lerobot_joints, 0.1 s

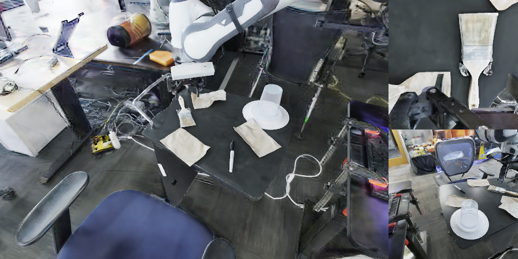R joints -3 64 3 -64 -7 128 53, 765 -21 92, 0 -3 -100, 79 61 -1, 81. Camera 428 591 586, 32 -64 -69, -90 -44 -1
{"j1.pos": -3.2, "j2.pos": 63.5, "j3.pos": 3.4, "j4.pos": -63.7, "j5.pos": -6.6, "j6.pos": 128.3, "j7.pos": 53.1, "grip.pos": 91}

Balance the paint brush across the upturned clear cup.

{"j1.pos": -3.3, "j2.pos": 67.1, "j3.pos": 4.7, "j4.pos": -59.7, "j5.pos": -6.0, "j6.pos": 127.3, "j7.pos": 51.4, "grip.pos": 91}
